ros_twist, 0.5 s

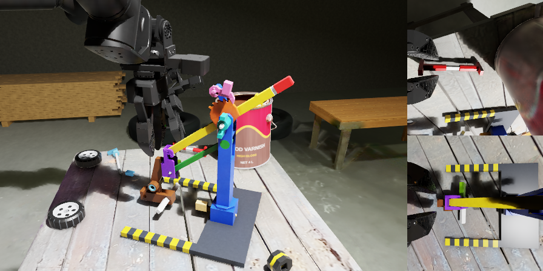R 420 25 159, 2 1 -100, -46 -89 -2, 29. L 508 318 28, 14 -66 -73, -37 -72 58, 25. Camera 424 -588 467, 16 90 -41, 99 -17 0

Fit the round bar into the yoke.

right_twist: {linear: {x: 0.000, y: 0.000, z: 0.000}, angular: {x: 0.00, y: 0.00, z: 0.00}}
right_gripper: {position: 0.030}
left_twist: {linear: {x: 0.003, y: -0.009, z: -0.010}, angular: {x: 0.00, y: 0.00, z: 0.00}}
left_gripper: {position: 0.024}
